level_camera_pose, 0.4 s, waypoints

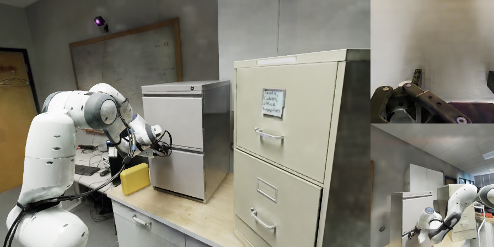R -171 460 1144, 29 78 55, -88 -2 48, 83. Camera 738, -1 24 97, 100 5 0
R457615536529578555412498548083

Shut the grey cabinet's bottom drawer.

R457615535529578555412498548083
